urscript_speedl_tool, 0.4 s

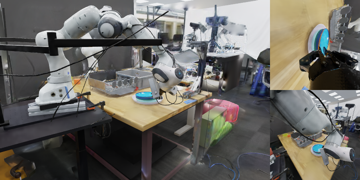R 133 405 1264, -35 60 72, -23 -80 55, 17. Camera 476, 0 28 96, 100 0 0

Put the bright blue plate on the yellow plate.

speedl(in_tool([0.004, 0.143, -0.156, 0.37, -0.03, -0.01]), a=5)
rq_move(79)
